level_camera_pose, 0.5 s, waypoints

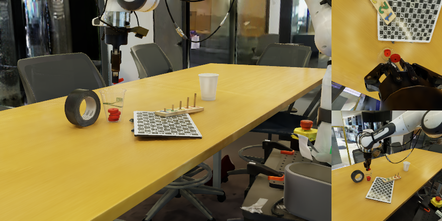R -172 196 1304, -6 100 -3, 13 -3 -99, 36. Camera 349, 0 23 97, 100 2 0
R457549576494600497513497401036

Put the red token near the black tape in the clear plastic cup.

R454550582500600500510500401000
